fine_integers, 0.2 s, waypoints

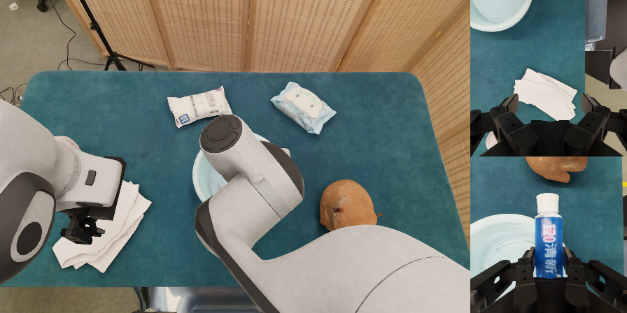R 408 -76 157, -2 -29 -96, -100 -7 4, 35. L 324 242 298, -4 0 -100, -100 2 4, 85. Camera 229 -11 849, 36 1 -93, 6 -100 1
40817,-7633,15699,21267,-19791,2724,3540,32429,24157,29750,21810,-22205,-386,8499

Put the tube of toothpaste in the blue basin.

46085,-4610,15213,21262,-19830,2794,0,32429,24157,29750,21810,-22205,-386,8500
